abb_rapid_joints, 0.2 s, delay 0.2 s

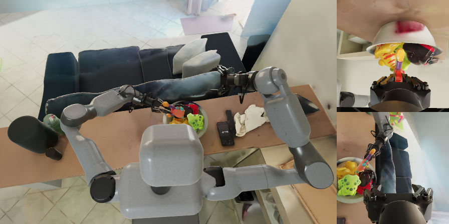R joints 120 18 -119 103 45 -16 -72, 462 -260 424, 53 49 -70, 79 1 61, 89. L joints 146 59 -88 -76 92 22 -67, 435 -75 166, -38 -89 -23, 92 -39 -4, 19. Camera -98 -22 1190, 46 -3 -89, -6 -100 0
T_ROB_R: MoveAbsJ [120.5,17.7,-118.8,103.3,44.9,-16.1,-72.0], vmax, fine, tool0;
T_ROB_R: g_MoveTo 88.9;
T_ROB_L: MoveAbsJ [146.3,58.6,-88.2,-75.5,92.3,22.1,-67.3], vmax, fine, tool0;
T_ROB_L: g_MoveTo 19.0;

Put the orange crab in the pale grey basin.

T_ROB_R: g_MoveTo 89.4;
T_ROB_L: MoveAbsJ [147.8,58.8,-89.4,-75.1,93.8,22.0,-66.9], vmax, fine, tool0;
T_ROB_L: g_MoveTo 0.0;
